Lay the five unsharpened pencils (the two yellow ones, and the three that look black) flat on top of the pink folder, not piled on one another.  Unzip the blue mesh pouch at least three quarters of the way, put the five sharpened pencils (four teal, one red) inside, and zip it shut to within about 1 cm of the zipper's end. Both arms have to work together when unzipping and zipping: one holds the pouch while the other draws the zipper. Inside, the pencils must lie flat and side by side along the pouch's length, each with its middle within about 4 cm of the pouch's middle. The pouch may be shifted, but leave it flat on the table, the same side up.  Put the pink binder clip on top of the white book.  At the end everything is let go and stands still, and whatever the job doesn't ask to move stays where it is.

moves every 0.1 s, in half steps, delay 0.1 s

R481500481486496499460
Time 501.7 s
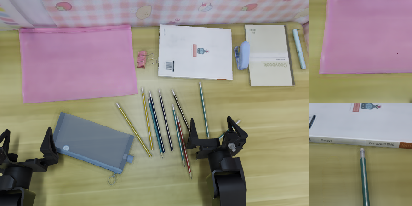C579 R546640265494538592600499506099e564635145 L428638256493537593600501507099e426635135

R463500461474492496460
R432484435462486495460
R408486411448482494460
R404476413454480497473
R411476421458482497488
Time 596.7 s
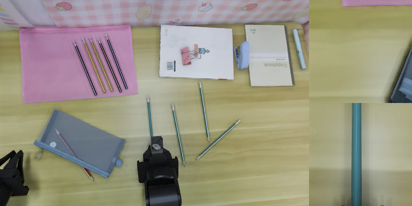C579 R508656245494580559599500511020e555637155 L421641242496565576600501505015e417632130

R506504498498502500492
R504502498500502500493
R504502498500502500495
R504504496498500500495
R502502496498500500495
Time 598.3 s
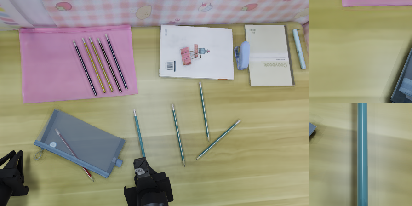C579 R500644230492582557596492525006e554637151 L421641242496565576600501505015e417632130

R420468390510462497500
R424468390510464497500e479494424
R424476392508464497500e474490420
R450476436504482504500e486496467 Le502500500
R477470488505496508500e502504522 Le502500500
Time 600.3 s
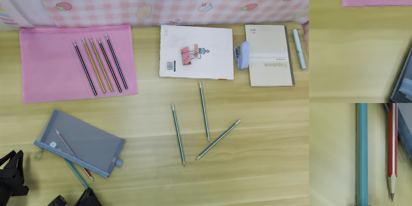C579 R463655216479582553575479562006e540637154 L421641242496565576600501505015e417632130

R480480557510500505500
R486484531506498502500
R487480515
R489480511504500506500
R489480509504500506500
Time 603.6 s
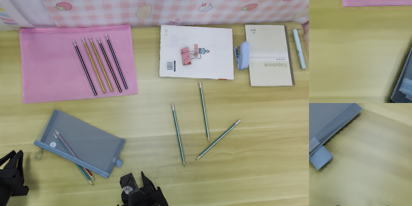C579 R500643227482580557592494538029e562635152 L421641242496565576600501505015e417632130

R652498501498530504500e579474437
R644498500498528506500
R600516499498516500500
R560534500500510496500
R521532493
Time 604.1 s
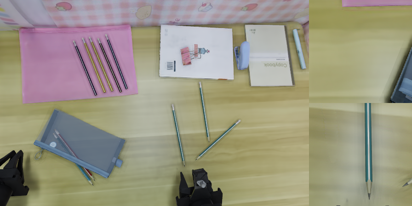C579 R530642229489579560598501518029e579630141 L421641242496565576600501505015e417632130

R515528489492502495500
R510514495
R510512497
R510512497
R510512497
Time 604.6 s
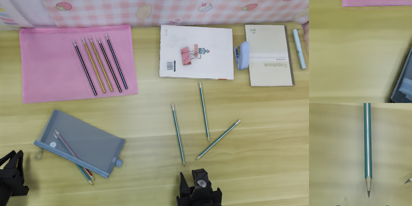C579 R530645228489580559598501517029e579630139 L421641242496565576600501505015e417632130

R508508497
R508506497
R506504498
R506502498
hold
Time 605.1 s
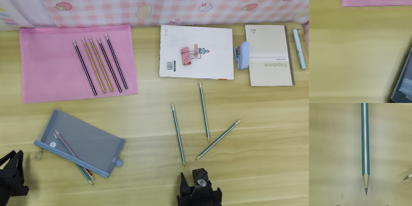C579 R531646227489581558599501517029e579630140 L421641242496565576600501505015e417632130

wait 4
R499510520
R497518542500498500500
R494526558
R495524564
R493530540
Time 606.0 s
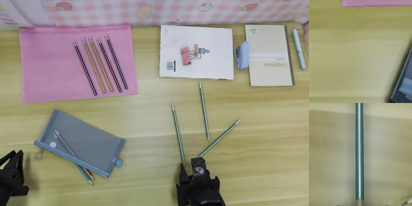C579 R531650234490581558598500518029e579630144 L421641242496565576600501505015e417632130

R495530520
R491526507
R490526503
R490516501
R488508499
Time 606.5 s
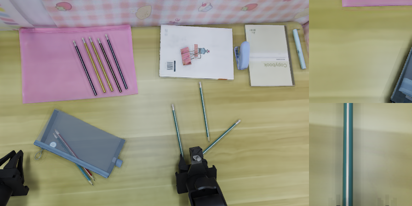C579 R532656239491581559598498517029e579630147 L421641242496565576600501505015e417632130

R486506497
R488506497
R488506497
R488506497
R490504497
R490504497
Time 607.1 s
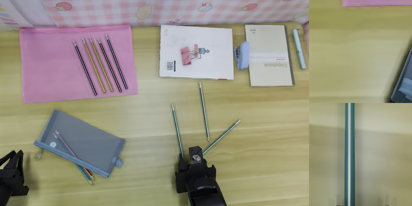C579 R532656239490580559598499517029e579631147 L421641242496565576600501505015e417632130

R494504498
R494504498
R496504498
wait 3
R500502500500498500495
R500502500500498500495
R502502500500500498492
R502502498500500498492
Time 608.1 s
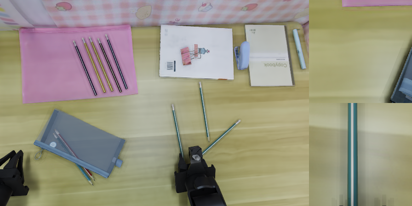C579 R531656239490580559599500517024e578631147 L421641242496565576600501505014e417632130

R500502498500498498492
R500502498500498498492
R502502498498500498493
R502502498498500500495
R502502500500500500495
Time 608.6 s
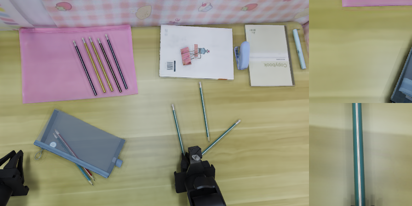C579 R531656239490580559598500518009e578631147 L421641242496565576600501505014e417632130

R502502500500500498495
R502502498500500498495
R500502498500500498495
R500502498500500500495
R500482498500498500506
R502460498
R492420497
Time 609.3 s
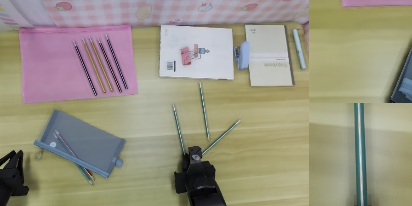C579 R531656238490582556598500517006e578631147 L421641242496565576600501505014e417632130

R482380499510496501500
R441392478518486499500
R407428449520478495500
R380470415508472499500
R384478411506474498500
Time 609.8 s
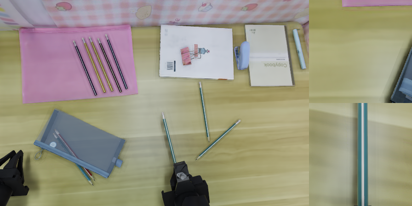C579 R520643229490582556596493527006e573632147 L421641242496565576600501505014e417632130

R394472418510476497500
R392474418508474499500e426510441
R394478416506476498500e423504432
R396478418506480498500
R435480453504486500500e467500484 Le502500500
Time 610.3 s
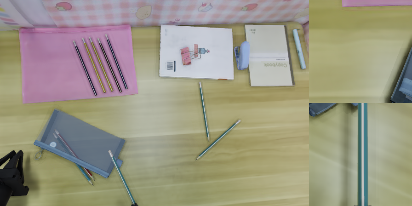C579 R490642204484581556586483549006e557635134 L421641242496565576600501505014e417632130

R479486488502496504500e501504516 Le502500500
R465484481508492499500
R467484486510490497500e489504509 Le502500500
R481490489e503504516 Le502500500
R501486508e514504533 Le502500500
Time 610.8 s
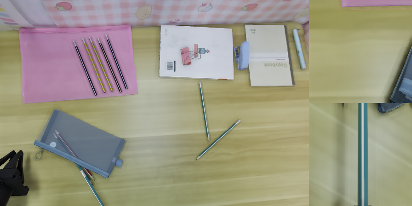C579 R482642197482582555582482554006e553635134 L421641242496565576600501505014e417632130

R503482512506500504500e519506541 Le500500500
R509486513506500500500e523504544 Le500500500
R470488478508490497500
R435510483506486496500
R420538496498488500500
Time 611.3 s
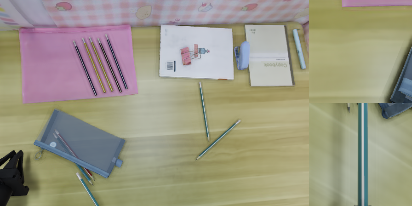C579 R479641196481580557580479556006e553636139 L421641242496565576600501505014e417632130

R442546530
R460540549
R474524554
R482512555
R482500555
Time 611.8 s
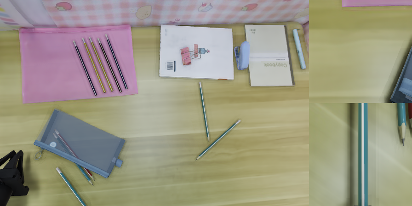C579 R466651202478581555576479561006e545637145 L421641242496565576600501505014e417632130

R482498555e473500538
R482498555e473500540
R482498553500506502500
R482498555
R480496555
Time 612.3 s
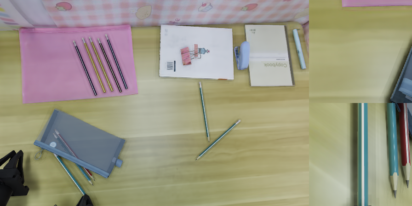C579 R461653212478581555576479561006e539637153 L421641242496565576600501505014e417632130

R482496551
R486496549e488494557
R492494531e495496544
R499490520
R500492504
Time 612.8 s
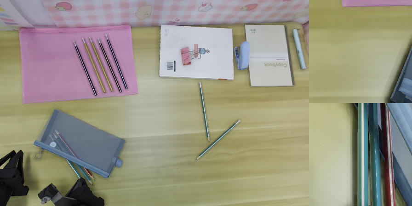C579 R458654222479580556577479560006e536636161 L421641242496565576600501505014e417632130

R500494502
R500494502
R500494502
R502496502
R502496504
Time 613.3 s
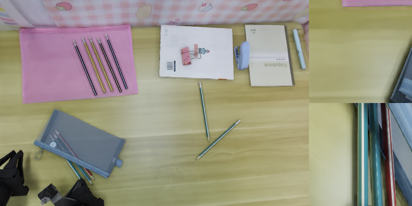C579 R458654222479580555578479559006e536636162 L421641242496565576600501505014e417632130

R500496504
R500496502
hold
hold
hold
R500498500500500500514
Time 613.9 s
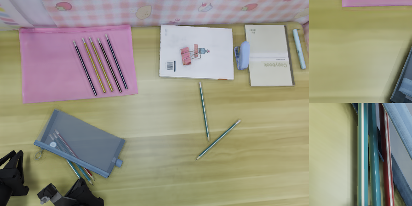C579 R458653222479580556578479559006e536636162 L421641242496565576600501505014e417632130

R500498500500500500508
hold
hold
hold
hold
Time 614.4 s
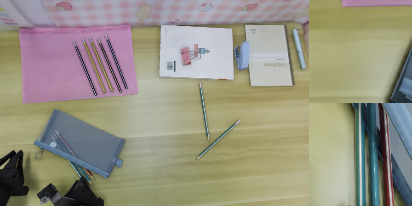C579 R458653222479580556578479559014e536636162 L421641242496565576600501505014e417632130

R504480502
R508460503
R549450518504508506516
R590456529501516508516
R632480534500520506510
R645492541500524506500
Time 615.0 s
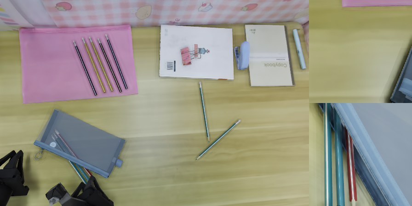C579 R468644225479580556581483556028e542636163 L421641242496565576600501505014e417632130

R648498537498524506500
R646498535498524506500
R648496535500524506500e587488464
R646496533500524506500e583484462
R646498531498526506500
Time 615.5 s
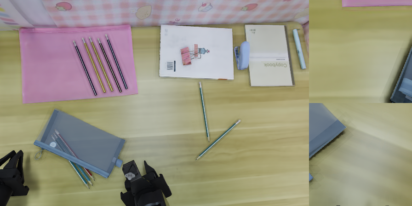C579 R502643234483580557591491540029e565634160 L421641242496565576600501505014e417632130

R648498535500524504500
R652498537500524502500
R652500533498524502500
R644498530498522502500
R638500528498522502500
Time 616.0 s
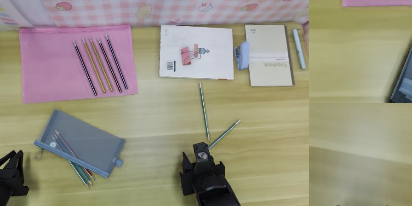C579 R534642242486580558597499524029e584628155 L421641242496565576600501505014e417632130

R593522517498516498500
R554544506496510496500
R520542495494504498500
R515526493494504498500
R510512497
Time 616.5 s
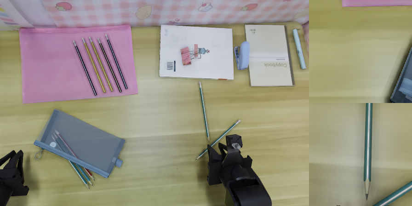C579 R549645246491580559599500515029e592624152 L421641242496565576600501505014e417632130

R508510497
R508510497
R508510497
R506510494
R504506496
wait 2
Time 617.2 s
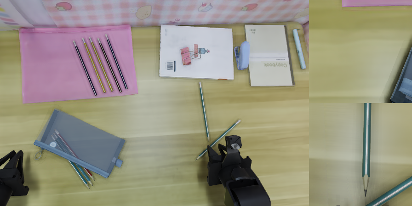C579 R550646245491581558599500515029e592624152 L421641242496565576600501505014e417632130

hold
R501510520
R499520540500504500500
R498526556
R490524559500504502500
R491528535
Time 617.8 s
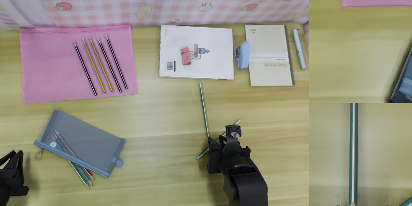C579 R552650253494581559599500512029e590625156 L421641242496565576600501505014e417632130

R489530515
R490528503
R488528501
R488518499
R488510495
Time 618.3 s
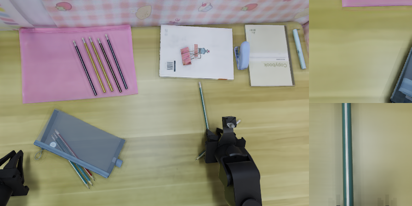C579 R552655257494581559599499510029e588626159 L421641242496565576600501505014e417632130

R486504497
R486504497
R486504497
R486504495
R488504497
R492504497
R494504498
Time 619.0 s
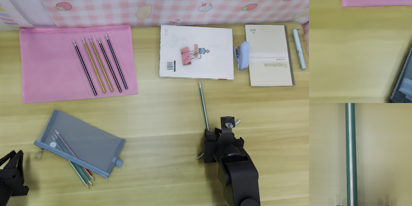C579 R551656257494581559599500511029e588626159 L421641242496565576600501505014e417632130

R496502498
R496502498
R496502498
R496502498
R496502498
R496502498
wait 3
R500502498500500500495
R500502498500500500495
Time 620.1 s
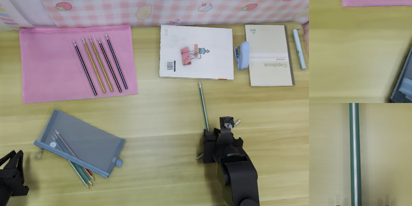C579 R550656257494581559599500511028e588626159 L421641242496565576600501505014e417632130

R500502498500502500492
R502502498500502500492
R500502498500500500492
R504502498500500500492
R504502500500500500493
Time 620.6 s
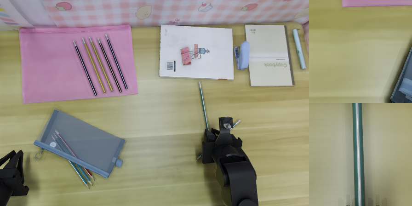C579 R550656257493580559599500511015e587626159 L421641242496565576600501505014e417632130

R506502500500502498495
R506502500500502500495
R504502498498500500495
R504502500498500500495
R504502500500500500495
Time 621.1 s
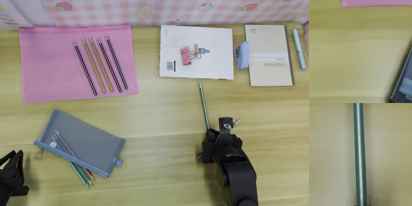C579 R550656257494580559599500511006e587626159 L421641242496565576600501505014e417632130

R504502500500500500495
R506480500500500500506
R506458500
R494418496502500498500
R486380495508498499500
R446396474518486495500
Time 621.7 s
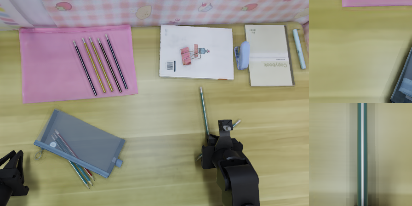C579 R548652252493585552599501511006e587627158 L421641242496565576600501505014e417632130

R413432450521480493500
R390472416508476497500
R386482412506476498500
R393474420510478497500
R395476420508480497500
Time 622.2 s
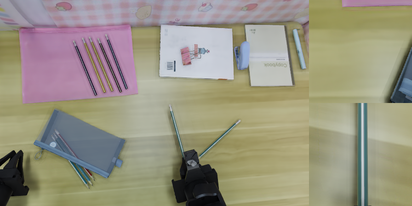C579 R526643235491582557596491527006e580630153 L421641242496565576600501505014e417632130

R392478416506478498500
R396480416506478498500
R398482416506478498500
R396484416506478498500
R396486418504480498500e417506430
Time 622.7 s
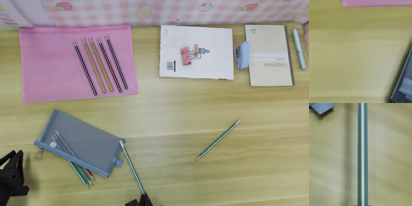C579 R499642212485581557588484545006e565634142 L421641242496565576600501505014e417632130

R398490418502480496500e413498422
R441498452500492500500e456500467 Le502500500
R487498491e507504521 Le502500500
R515496519506500498500e529508548 Le502500500
R519496521506500496500e532506550 Le502500500
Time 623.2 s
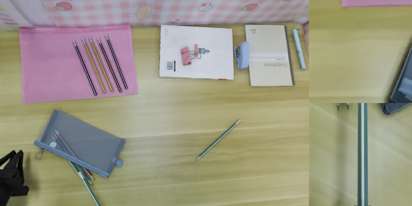C579 R482640198480581555583484553006e551635132 L421641242496565576600501505014e417632130

R473504490506492494500
R473504492506492494500e491504513 Le502500500
R483506491e500504524 Le502500500
R502496506e513504539 Le502500500
R503494510e519504547 Le502500500
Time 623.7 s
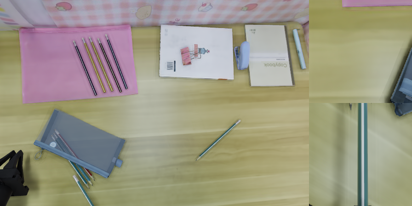C579 R478641195480581556581481556006e551636137 L421641242496565576600501505014e417632130

R469506488504492496500
R451534507504492496500
R444556532
R458544553
R476528558e466504532
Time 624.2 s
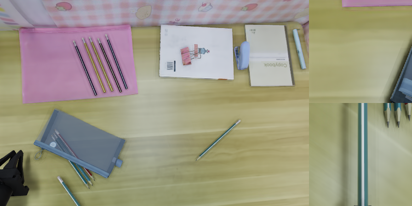C579 R468648196477580556577480561006e548637143 L421641242496565576600501505014e417632130

R480512557e470502528
R480506553
R480500559
R480500561
R480502557
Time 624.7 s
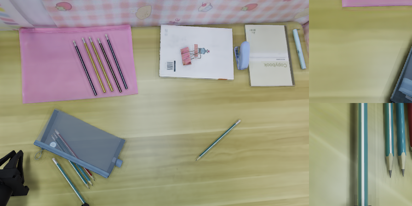C579 R462652207478580556577479561006e541637150 L421641242496565576600501505014e417632130

R480500557
R482498555
R484498553
R491496535e493496544
R501494520e500498532
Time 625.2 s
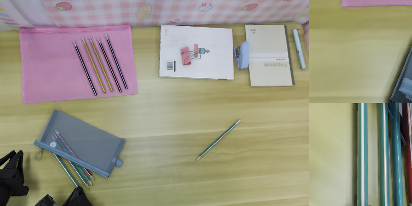C579 R457654217478580556577479560006e535637157 L421641242496565576600501505014e417632130

R503492512
R502494506
R504494506
R504494506
R501494508
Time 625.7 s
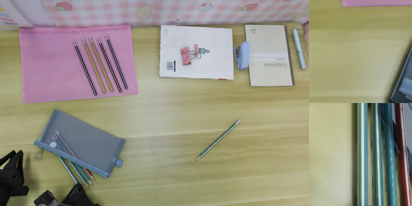C579 R457653219479580556578480559006e535636160 L421641242496565576600501505014e417632130

R504496506
R504500502
hold
hold
hold
hold
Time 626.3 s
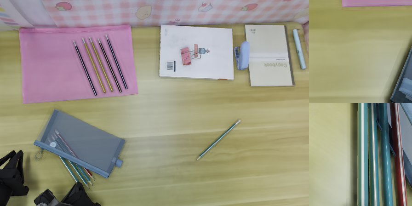C579 R457653219479580557578479559006e535636161 L421641242496565576600501505014e417632130

hold
hold
R500500500500498500514
R500500500500498500508
hold
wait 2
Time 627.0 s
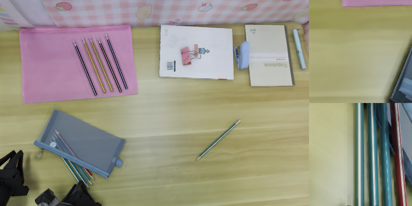C579 R457653220479580556578479559014e536636161 L421641242496565576600501505014e417632130

hold
R504476504
R510456507500502500500
R552446532499510508516
R591454549499516512516
R632472566499524512510
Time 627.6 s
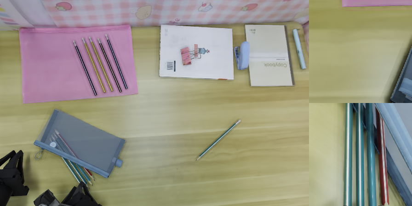C579 R462646221478581555579482558024e539636163 L421641242496565576600501505014e417632130

R637484568497526514500
R637486568497528514500
R637484570497528514500
R636484558499540512500
R639486548499554508500e519502461
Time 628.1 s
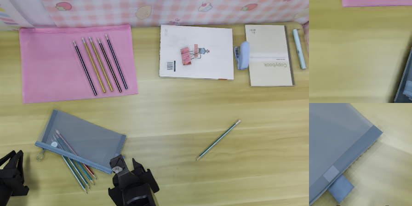C579 R494644236480581555592496539029e557636163 L421641242496565576600501505014e417632130

R611492516499564508500e470510440
R595502495498574506500
R558504476495570510500
R552502478498572506500
R556508476498572506500
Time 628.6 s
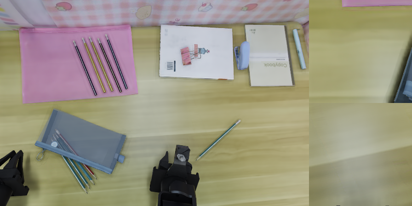C579 R522640240514579560598498479029e551637154 L421641242496565576600501505014e417632130

R550516474494570506500
R552518474494568504500e395492480
R546520475494564506500e396488491
R523518482494538504500e450492502 Le502500500
R506528494496516504500
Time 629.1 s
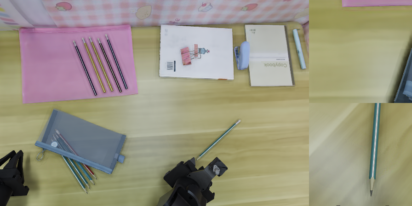C579 R536641234543580542569500428029e530636149 L421641242496565576600501505014e417632130

R510540497498512500500
R508534497496508498500
R502520496494502498500
R504508496
R504506498
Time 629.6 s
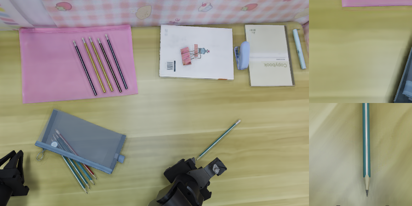C579 R537645234545581538564501423029e528636150 L421641242496565576600501505014e418632130

R504506498
R504506498
R504504498
hold
hold
hold
